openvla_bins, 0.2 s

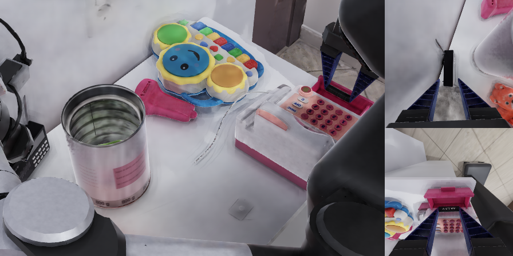R 269 -69 1136, -14 75 65, 77 49 -41, 49. L -293 33 993, 0 21 98, 93 37 -8, 48. Camera 877, 0 -65 -76

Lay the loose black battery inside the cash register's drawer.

129 134 135 128 129 129 17 128 128 128 128 128 128 119
